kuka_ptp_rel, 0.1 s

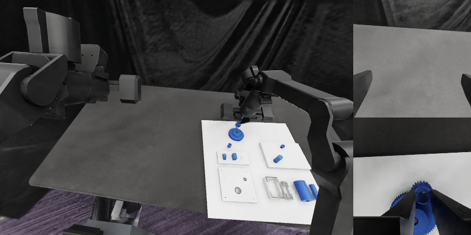R joints 9 126 106 -59 1 9, 462 -183 55, 17 1 -99, 0 -100 -1, 12. L joints -2 69 74 -43 0 -1, 352 241 290, 79 -2 -62, -1 -100 2, 86. Camera 43 40 553, 64 7 -77, 10 -99 0

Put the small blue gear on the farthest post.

R: PTP_REL {A1 0.03, A2 0.15, A3 -0.05, A4 0.19, A5 0.01, A6 0.04}
R: GRIP(0.0)
